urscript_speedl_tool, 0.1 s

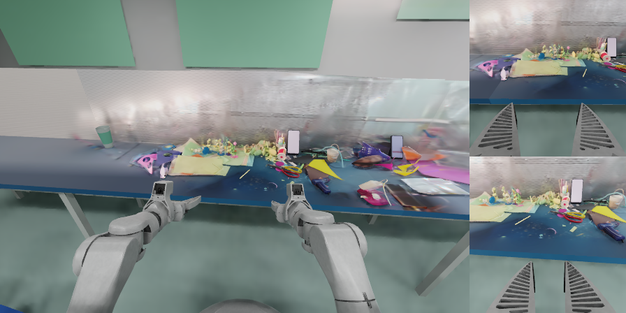R 189 547 564, 0 56 83, 100 0 0, 56. L -200 507 556, 8 47 88, 100 0 -9, 119. Base. Camera 636, 0 50 87, 100 0 0

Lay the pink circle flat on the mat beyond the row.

speedl(in_tool([0.000, 0.000, 0.000, 0.00, 0.00, 0.00]), a=5) # right
rq_move(136) # right
speedl(in_tool([0.000, 0.000, 0.000, 0.00, 0.00, 0.00]), a=5) # left
rq_move(3) # left
set_base([0.050, -0.012, 0.00])
